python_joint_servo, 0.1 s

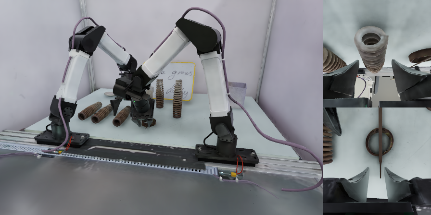R joints 78 105 60 -30 41 68, 156 16 32, 68 6 -73, 8 -100 -1, 34. L joints -27 118 80 -65 7 -26, 241 144 31, -25 -1 -97, 1 -100 1, 74. Camera -598 -197 403, 92 17 -36, 18 -98 0
right.servo_j([1.360, 1.826, 1.040, -0.525, 0.715, 1.193])
right.gripper.move(0.034)
left.servo_j([-0.465, 2.058, 1.391, -1.132, 0.117, -0.461])
left.gripper.move(0.074)

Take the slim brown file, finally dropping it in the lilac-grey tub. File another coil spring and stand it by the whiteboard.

right.servo_j([1.359, 1.834, 1.004, -0.513, 0.678, 1.191])
left.servo_j([-0.462, 2.072, 1.378, -1.127, 0.114, -0.450])
